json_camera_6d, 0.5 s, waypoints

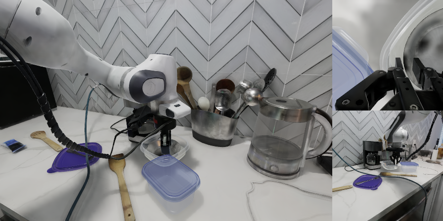R 2 162 588, 4 94 34, 5 -34 94, 22. Camera 400, -3 -93 -36
{"arm": {"position": [0.002, 0.162, 0.588], "rotation": [-0.998, 0.024, 0.064, 0.052, -0.338, 0.940], "gripper": 0.022}}

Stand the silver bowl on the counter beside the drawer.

{"arm": {"position": [-0.006, 0.166, 0.592], "rotation": [-0.999, 0.019, 0.047, 0.037, -0.364, 0.931], "gripper": 0.022}}
